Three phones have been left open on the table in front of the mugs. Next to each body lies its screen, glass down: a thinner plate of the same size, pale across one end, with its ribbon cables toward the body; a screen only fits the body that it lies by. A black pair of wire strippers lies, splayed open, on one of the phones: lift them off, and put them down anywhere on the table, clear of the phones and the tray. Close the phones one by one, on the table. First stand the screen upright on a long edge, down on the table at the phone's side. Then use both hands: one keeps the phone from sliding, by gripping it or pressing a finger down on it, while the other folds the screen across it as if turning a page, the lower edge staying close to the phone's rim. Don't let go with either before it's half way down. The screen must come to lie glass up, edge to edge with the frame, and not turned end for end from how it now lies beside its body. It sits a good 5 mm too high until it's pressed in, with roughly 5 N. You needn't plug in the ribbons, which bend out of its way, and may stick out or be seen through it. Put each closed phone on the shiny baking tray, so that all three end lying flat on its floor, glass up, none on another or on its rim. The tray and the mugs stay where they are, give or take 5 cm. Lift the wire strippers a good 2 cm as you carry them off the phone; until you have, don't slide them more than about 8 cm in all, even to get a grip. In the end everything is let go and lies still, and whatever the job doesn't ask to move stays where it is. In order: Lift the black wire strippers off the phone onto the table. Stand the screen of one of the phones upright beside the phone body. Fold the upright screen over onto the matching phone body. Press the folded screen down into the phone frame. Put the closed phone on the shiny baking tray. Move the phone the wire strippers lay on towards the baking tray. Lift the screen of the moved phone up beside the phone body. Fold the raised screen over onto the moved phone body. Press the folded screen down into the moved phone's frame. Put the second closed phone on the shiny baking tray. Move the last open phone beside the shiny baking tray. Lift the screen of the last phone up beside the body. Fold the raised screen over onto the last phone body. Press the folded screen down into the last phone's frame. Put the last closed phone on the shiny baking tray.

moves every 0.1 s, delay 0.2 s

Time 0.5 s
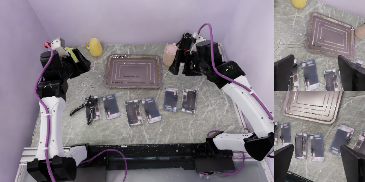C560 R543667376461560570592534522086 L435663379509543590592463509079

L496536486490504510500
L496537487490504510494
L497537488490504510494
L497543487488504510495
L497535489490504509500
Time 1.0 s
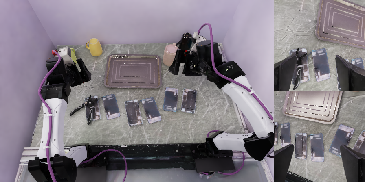C560 R543667376461560570592534522086 L434677374507555583595472511070

L496535492491504509493
L495539495491504510494
L495547496490505510500
L496534500493504509500
L496530500495504508494
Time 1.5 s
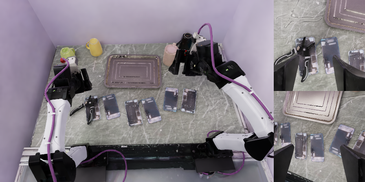C560 R543667376461560570592534522086 L433693370504567574598482511062

L497529499495504508494
L497538496493504508500
L497533497494504507500
L498533495493504507495
L498530495494504506495
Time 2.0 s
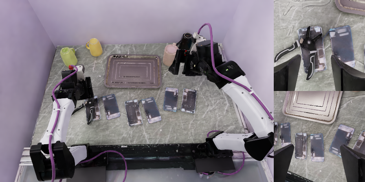C560 R543667376461560570592534522086 L433708366501577564599490510056

L499531494493504506500
L499531493492504505500
L499520496495503504500
L499516498496503503500
L499513499497503503500
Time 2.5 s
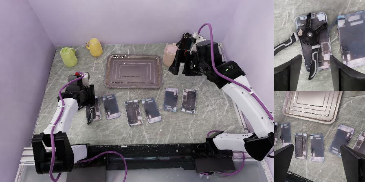C560 R543667376461560570592534522086 L433721362500584554600495507051

L500515499496503503500
L500515498495503502500
L500512498496502502500
L499511498497502502500
L499510498497502502500
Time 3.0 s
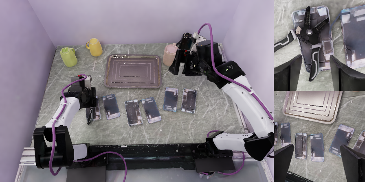C560 R543667376461560570592534522086 L433726361499587549600497507051

L500511498497502502500
L500509498497502501500
L500506499498502501500
L500503499
L500502500
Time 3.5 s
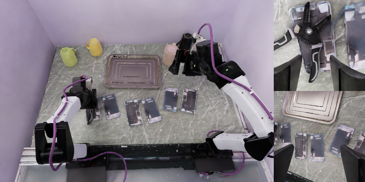C560 R543667376461560570592534522086 L433729360499589546600498507051

hold
hold
hold
hold
hold
hold
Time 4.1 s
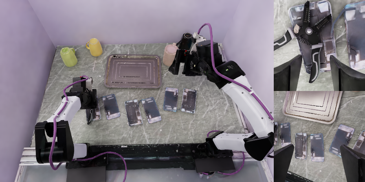C560 R543667376461560570592534522086 L433730360499589545600498506051

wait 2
L499505497498501500500
L498510495495502501500
L498514493494502501500
L498514493494502501500
L498509494496501500500
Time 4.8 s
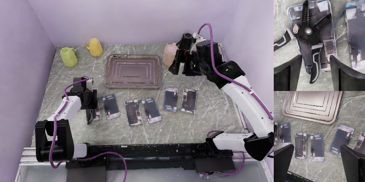C560 R543667376461560570592534522086 L433731360499590543600499504051

L499506496497500500500
L499506497497500500500
L500506497497500500500
L499507497496499499500
L499507497496499499500
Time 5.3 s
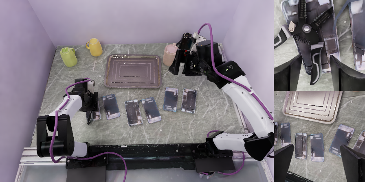C560 R543667376461560570592534522086 L433735358499593538600500502051

L499506497497499500500
L499503498
hold
hold
hold
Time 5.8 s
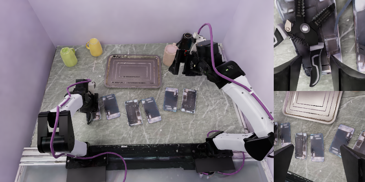C560 R543667376461560570592534522086 L433738357499594534600500502051

hold
L499500499499499499460
L500500499499500499460
L500500499499500499461
L500500499499500500480
L500500499499500500480
L500500499499500500480
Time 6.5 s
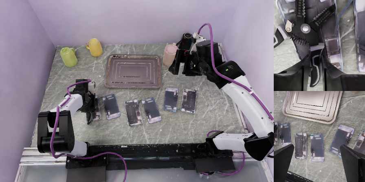C560 R543667376461560570592534522086 L432738357499594534600500502021

R493513496501502497500 L500490503504500500490
R487526493502505495500 L500481507508500500490
R487525493502505495500 L500479507509500500490
R487522495503505495500 L500475509511500500490
R488515500505506497500 L500475510511500500490
R485522499503505496500 L500475509511500500490
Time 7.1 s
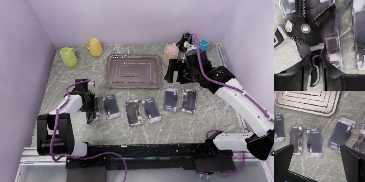C560 R538678372465566567594527522086 L432735357499593537600500502021

R485521497502503496500 L500478508510500500490
R485523497501503496500 L500476508511500500490
R485526497501503496500 L500475508511501500490
R481532493501502495500 L500474507512501500490
R486523497501503497500 L500478507510501500490
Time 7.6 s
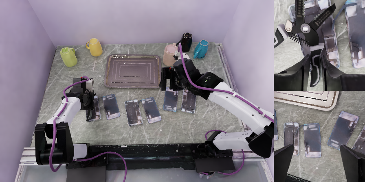C560 R533687368470569566595521522086 L432729359498589546600501502021

R486523497502503497500 L497478505510501500490
R486523497502503497500 L493479503509501500490
R483531494502503496500 L489476502510501500490
R486524495501502497500 L492479502509502500490
R487525496501503497500 L484484500507499500490
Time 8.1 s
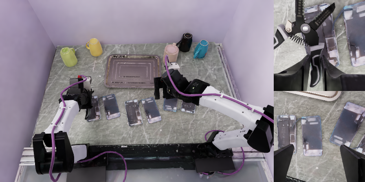C560 R528699363474573564596514524086 L431723359497585553600501503021

R487524497502503497500 L475490497505497501490
R483531494502503496500 L464493494504494502490
R487526495502502496500 L473493496504496502490
R489527494501502495500 L473494498503497502490
R490526494501501495500 L470495499503497502490
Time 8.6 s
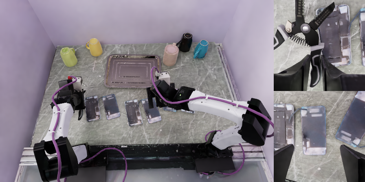C560 R522712358478577560596507526086 L421721357492583555599503511021

R487532490501500494500 L461495499503494502490
R492526491500500494500 L455498498502491502490
R497513497502501497500 L456498501502492502490
R500499504503503500500 L463495506503494502490
R500495506504503501500 L473499510502497501490
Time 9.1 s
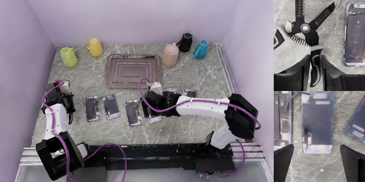C560 R518724352482581557596500530086 L407723351485586549597504523021

R501495505503503501500 L481504513501500499490
R501495505503503501500 L488510514500501498490
R502495505503503501500 L492512513499502497490
R501495504503502500500 L493503516
R501496503 L493500517504502500490
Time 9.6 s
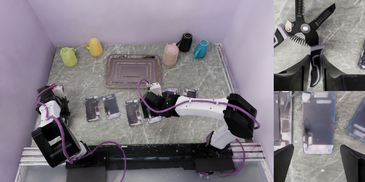C560 R518724352483580557596500529086 L401731347487591538596502529021

R500496502 L492498518504501500490
R500496502 L493499515504501500490
R500497501 L494499513503501500490
R499497500 L495497511504501501490
R499497499 L495495512505501502490
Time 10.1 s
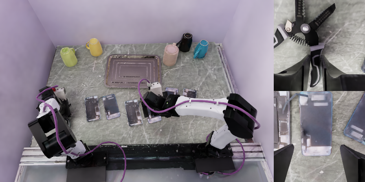C560 R519724353484579559596499527086 L401737347491594532596500528021

R499497499 L496496510504501501490
R499498500 L497499508502500501490
R500499500 L497501506
L498502505501500500490
L499501504
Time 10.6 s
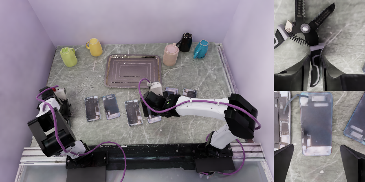C560 R518723353484579559596499527086 L401738347491594532596500528021

L500500503
L500499504
L500499504
L500499504
L500499504
L500499504
L500499504
L500499503
L500499503
L501498503
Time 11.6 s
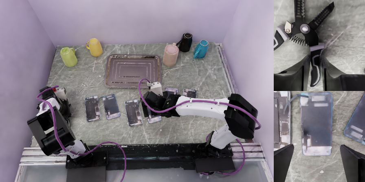C560 R518723353484579559596499527086 L400738347491594532596500527021

L501498503
L501498503
L500498503
L500499502
L500499502
L501498502
L501498502
L501499502
L500499502
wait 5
R497514501500500503500 L500499500500500500523
R494529502502500505500 L500499500500500500523
R492540502502500507500 L500499500500500500521
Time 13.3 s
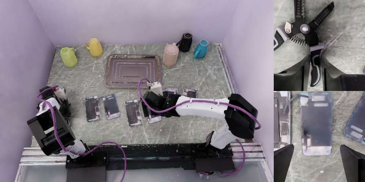C560 R518723353484579559596499527086 L401738348491594532596500527021

R495537501502500505500 L498500499
R496526501501500503500 L497500498
R495513502501500503500 L498500498
R497510501 L498499498
R501512499 L496490501502500504500
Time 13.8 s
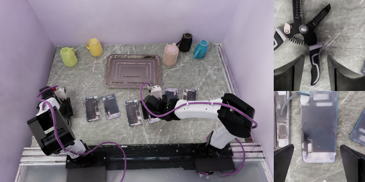C560 R517730354479577561596504528086 L401738348493594534596498527043

R502513498 L494480503506499507500
R504513498 L493474504508499508500
R504511498 L492470505510499509500
R502506499 L498478496505498505500
L504486487500496501500
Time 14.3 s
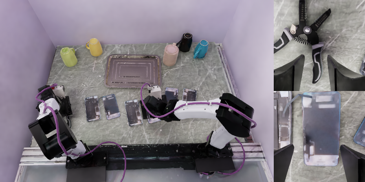C560 R516732354478576561596505528086 L400733350488591539596501527043

L515482483495495498500
L524475482493494496500
L525472485493494496500
L530471488493495496500
L534475487492495495500
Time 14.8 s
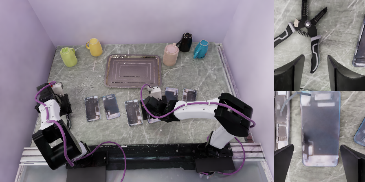C560 R516733354478576561596505528086 L403724349486590541595501530043

L539476487492495494500
L530483487493495495500
L528482487494495496500
L529481487494495496500
L535475490494496496500
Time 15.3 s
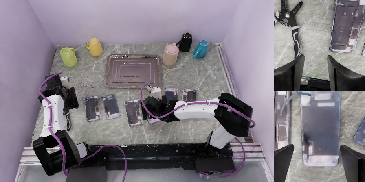C560 R516733354478576561596505528086 L415714350491592539595496530043

L527480491495497497500
L527481491494496497500
L529485490492496496500
L535483491491497496500
L539481494491498496500
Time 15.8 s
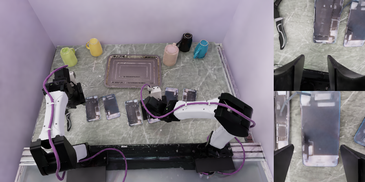C560 R516733354478576561596505528086 L427706351496593536595492531043

L536482492491496496500
L535481492491496496500
L524487490492495498500
L524487491492496498500
L526487492493497498500
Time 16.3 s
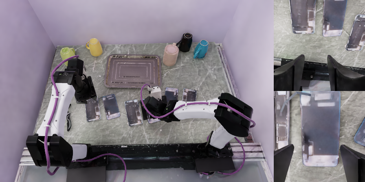C560 R516733354478576561596505528086 L443696353504594533595486529043

L533483494493499498500
L526487495494499498500
L526487495495499498500
L526487496495499498500
L532483498496501497500
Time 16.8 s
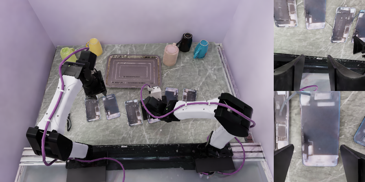C560 R517733354479576561596505528086 L455689354509595530594482529043

L529486498496501497500
L524489497496500497500
L520492496495500498500
L519492497495500498500
L517493496496501498500
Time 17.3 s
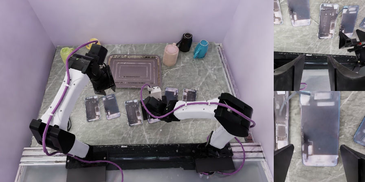C560 R517733354479576561596505528086 L466682356514594531594477527043

L513496495496500499500
L509498494496500500500
L508498495496500500500
L507499496496500500500
L507499496496500500500
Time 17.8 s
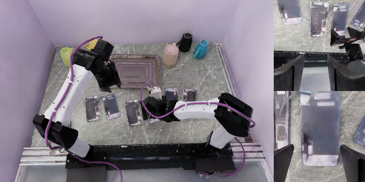C560 R517733354479576561596505528086 L473678357517594530593474526043

L507499495497501500500
L506500495497501500500
L503502494497501501500
L501503495496500501500
L500504495496500502500
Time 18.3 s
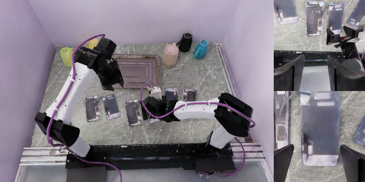C560 R517733354479576561596505528086 L476676358519593530593473525043

L499504495497500502500
L499504495497501501500
L499504494497501501500
L499503495497501501500
L499503496
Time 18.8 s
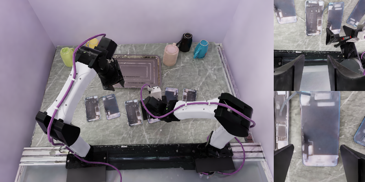C560 R516733354479576561596505528086 L476676358519594529593473526043

L499503497
L500502499
hold
hold
hold
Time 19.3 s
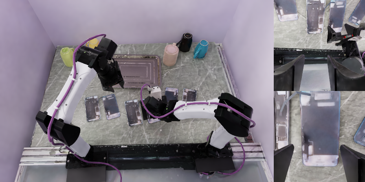C560 R516733354479576561596505528086 L476677357518594527593474526043

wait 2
R501503500500500499500
R502506499499500498500
R503509499499500497500
R503511499498500497500
R502508499
R502507499499500498500
R502507498499500498500
R502506499
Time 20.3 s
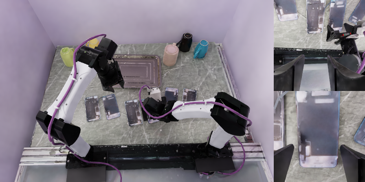C560 R517736353481578560596502528086 L476677357519595527593474526043

R503508499499500497500
R503508499
R502507499
R502504499
R502503500
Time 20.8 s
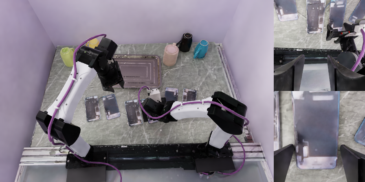C560 R518739353483579559596500528086 L476677357519595527593474526043

R502503500
R502503500
R501503500
R502503500
R502503500
R502503500
R502503499
R502503499
R502503499499500499460
R502503499499500499460
R503503499499500499460
R502503498499500499460
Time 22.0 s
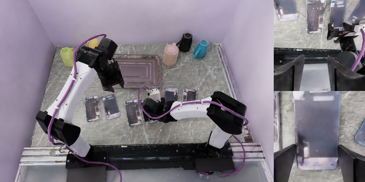C560 R518739353483579559596500527077 L476677357519595527593474526043

R502503498499500499460
R494490500501499504490
R487477503503499509490
R479464506506499514490
R480464506505499514490
R484459505506500513490
R490458503505500511490
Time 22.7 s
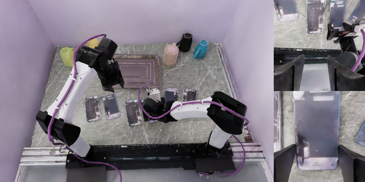C560 R517737354481578560596502528077 L476677357519595527593474526043

R495451504505499507490
R498444505505499503490
R497442506509495497490
R495443507513492493490
R498460504515489485490
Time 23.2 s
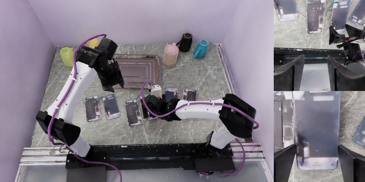C560 R515727355476575562596507528077 L476677357518595527593474526043

R501475502516488479490
R501480503517488477490
R501482505518489476490
R500480507519489477490
R498476508520489479490
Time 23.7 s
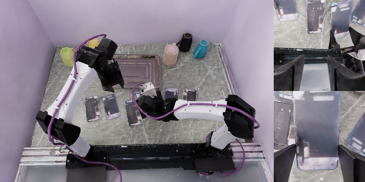C560 R512720354479570569590487541077 L476677357518595527593474526043

R494472509521489482490
R490471509521489484490
R490472509521489484490
R490472509521489483490
R493474508521489482490
